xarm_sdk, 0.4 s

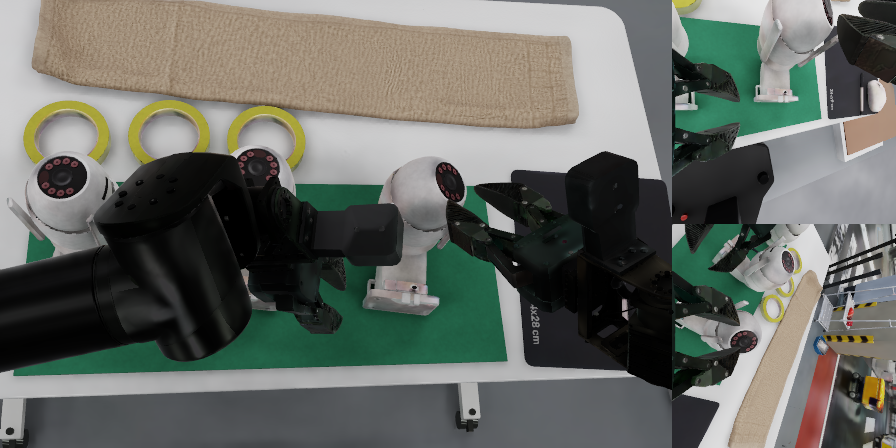R 419 -251 211, 69 34 -64, 45 -89 2, 33. L 337 -120 104, -9 -47 -88, -99 14 2, 33. Camera 152 -3 851, 35 -15 -93, -5 -99 14
right.set_servo_cartesian([419.1, -250.6, 210.5, 178.4, -50.5, 28.1])
right.set_gripper_position(292)
left.set_servo_cartesian([337.0, -119.5, 103.7, 178.6, -28.2, -97.7])
left.set_gripper_position(290)

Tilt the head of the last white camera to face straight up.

right.set_servo_cartesian([418.9, -253.6, 205.1, 179.1, -50.5, 27.1])
right.set_gripper_position(290)
left.set_servo_cartesian([350.6, -131.6, 99.2, 178.7, -28.1, -97.5])
left.set_gripper_position(297)
